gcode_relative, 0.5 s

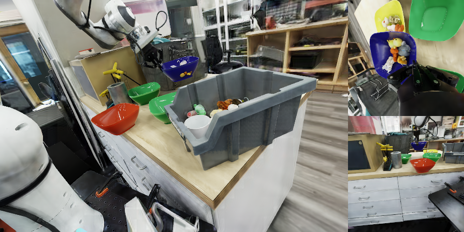R 675 82 195, 30 -28 -91, -67 62 -41, 3. Camera -20 -419 357, 72 52 -46, 47 -85 -22

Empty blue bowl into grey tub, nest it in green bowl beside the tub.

G91 G1 X0.1 Y0.0 Z0.0 A-0.1 B0.3 C0.1 S0.0
